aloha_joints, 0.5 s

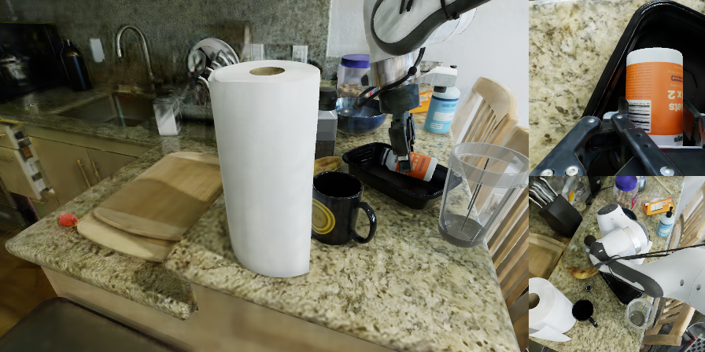R joints 4 19 -6 -100 1 99 -26, 544 -15 49, -36 -3 -93, -36 92 11, 50. Camera 270 566 373, 68 -51 -53, -60 -80 -2
[0.077, 0.335, -0.104, -1.750, 0.010, 1.727, -0.450, 0.57]

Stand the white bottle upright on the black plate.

[-0.057, 0.174, -0.094, -1.919, 0.305, 1.852, -0.936, 0.12]
